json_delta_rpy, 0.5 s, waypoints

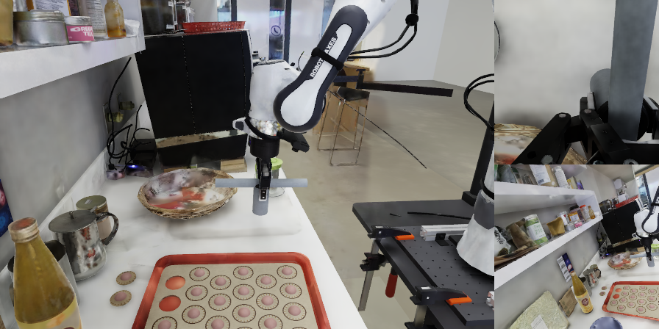R 471 -254 101, 4 -4 -100, 0 100 -4, 44. Camera 559 551 514, -6 -92 -38, -100 6 0

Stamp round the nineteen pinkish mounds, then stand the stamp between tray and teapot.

{"arm": {"position": {"x": 6.3, "y": 2.8, "z": -32.4}, "rotation": {"roll": 2.0, "pitch": 2.0, "yaw": 1.0}, "grip": 0.04}}
